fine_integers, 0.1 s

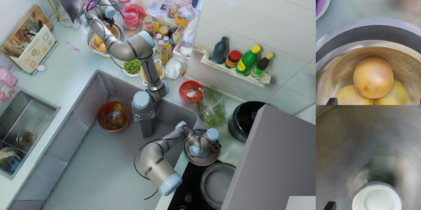R 361 -155 70, -4 -3 -100, -88 -47 5, 88. L -152 860 239, 0 0 -100, 84 -55 0, 88. Camera -15 -418 1824, 7 33 -94, 98 -20 0
36117,-15475,7017,26514,-15939,-261,8760,-15229,85965,23892,-27584,-14953,0,8759

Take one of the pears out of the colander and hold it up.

36123,-15469,7012,26518,-15948,-257,8741,-15364,86037,23029,-27549,-14956,-209,8760
